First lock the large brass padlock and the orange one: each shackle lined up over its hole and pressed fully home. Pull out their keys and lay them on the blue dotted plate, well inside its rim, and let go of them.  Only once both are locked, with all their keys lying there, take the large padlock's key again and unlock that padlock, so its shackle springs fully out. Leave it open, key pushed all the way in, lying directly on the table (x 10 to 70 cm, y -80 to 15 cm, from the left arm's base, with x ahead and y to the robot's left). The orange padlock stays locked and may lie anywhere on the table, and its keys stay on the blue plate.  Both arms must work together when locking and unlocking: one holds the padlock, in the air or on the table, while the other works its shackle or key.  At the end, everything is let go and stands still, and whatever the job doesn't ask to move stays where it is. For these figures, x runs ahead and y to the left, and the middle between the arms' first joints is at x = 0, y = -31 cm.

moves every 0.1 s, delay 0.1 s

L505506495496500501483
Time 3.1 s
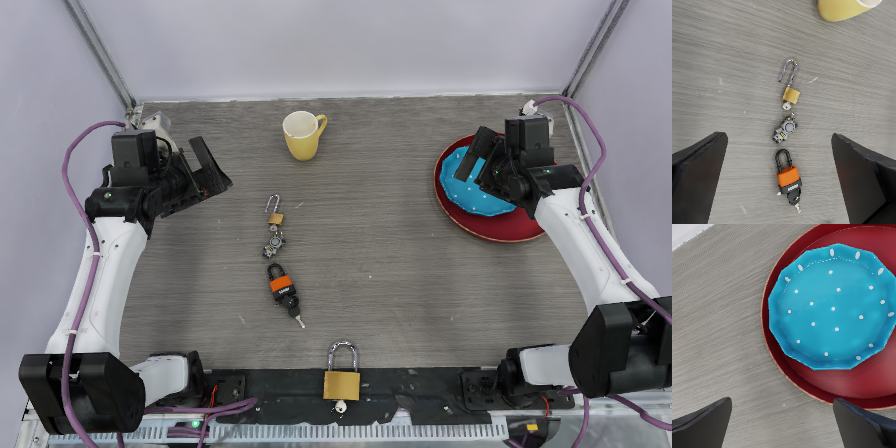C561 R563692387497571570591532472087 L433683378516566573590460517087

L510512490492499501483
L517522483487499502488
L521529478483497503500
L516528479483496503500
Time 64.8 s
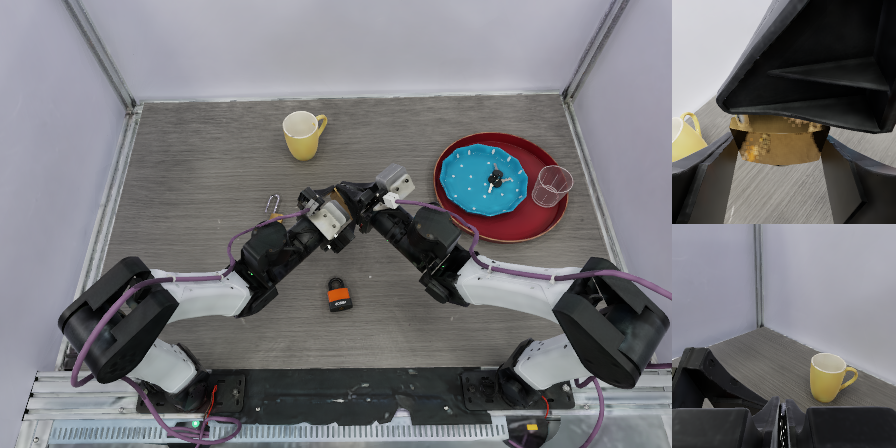C561 R495675373431486571572495570007 L499691374570497571568534434067

R501555495485499485493 L502473498508501492490
R501556495485499485493 L502475499508501492490
R501557495484499485493 L502475499508501492490
R501557495484499485493 L502476499508501492490
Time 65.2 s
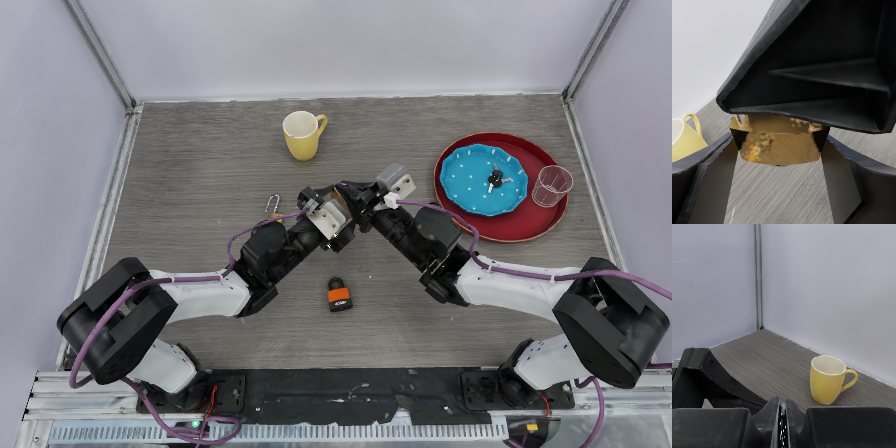C561 R495674373431485570572495570007 L499691374570497571568534435067

R501557495484499485493 L502476499508501492490
R500545496487499487493 L500487499505501495490
R499533497489499490493 L497499499502500497490
R498521497492498493493 L495510499500499500490
R497509498494498495493 L493522499497498502490
R497510498494498495521 L493521499498499502490
R496510498494498495521 L493521499498499502490
R496511498494498495519 L493521500497498502490
R496506498495498497500 L490532502494497505490
R495507497495498497500 L490533502493496506490
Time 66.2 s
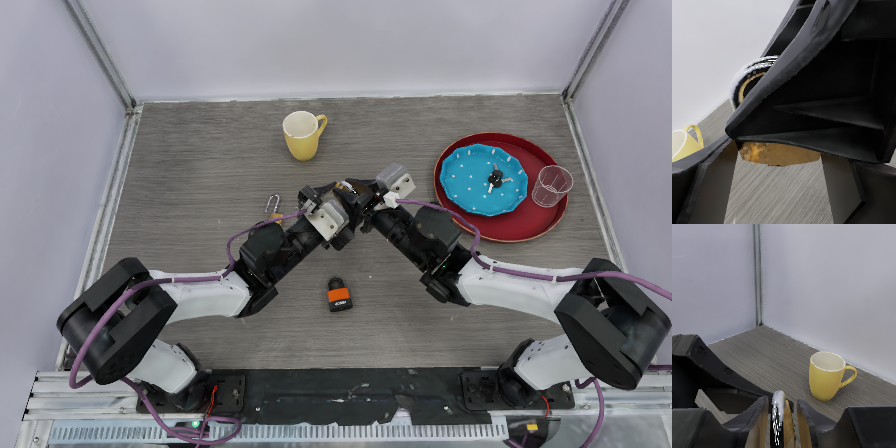C561 R495675374431487571572495569026 L500687373572492569567534434067

R495507497495498497500 L490532502494496506490
R495507498495498496500 L491532501494497506490
R495505498496498497500 L485531507492494505490
R496500498 L480528513491490504490
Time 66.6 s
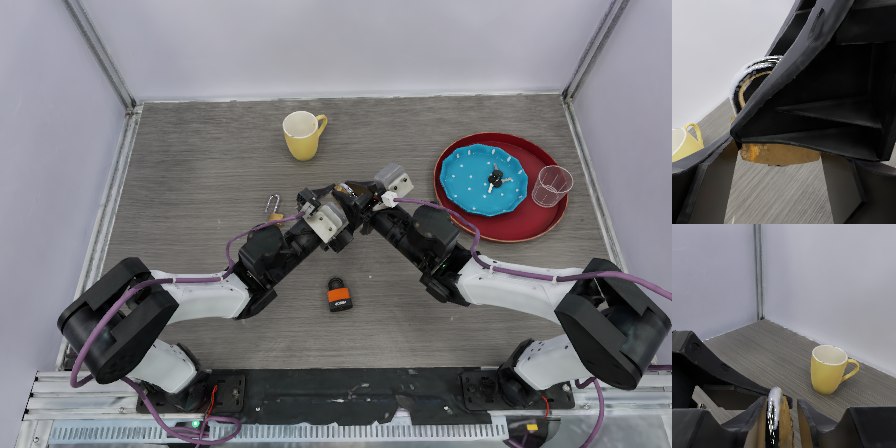C561 R495678373430493571571496570027 L499689373572492569567534434067

R499496497500499500500 L469523522489485503490
R502495496500499500500 L459520530487480503490
R503495496 L462520528488480503490
R507497493500499499500 L462519527485478502490
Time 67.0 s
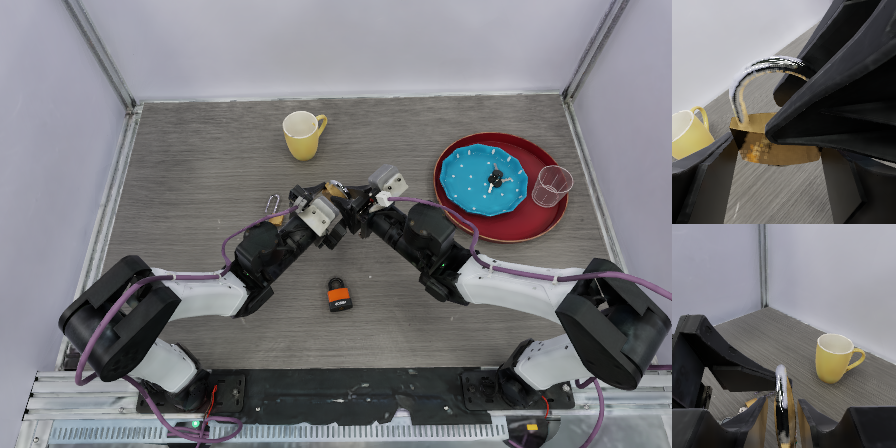C561 R494681372428498569569496572027 L492692378563496578575529441067

R510497490499499499500 L465515524484477501490
R513501487498498497500 L471513518480477499490
R515506485497498496500 L475510514478476497490
R516515484496498494508 L479511508476476496490
